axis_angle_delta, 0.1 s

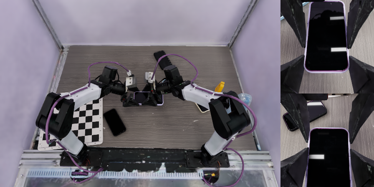R 283 -1 125, -1 93 -38, 100 -1 -5, 75. L 283 30 120, -2 -92 -39, -100 0 5, 75. Camera -175 -8 956, 50 3 -87, 1 -100 -2

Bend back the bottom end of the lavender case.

right position: 0.8 -0.3 1.8; rotation: 0.99 -0.12 -0.01 14.1; gripper: 3.5
left position: 0.7 0.0 0.3; rotation: -0.99 -0.14 0.01 13.0; gripper: 3.4
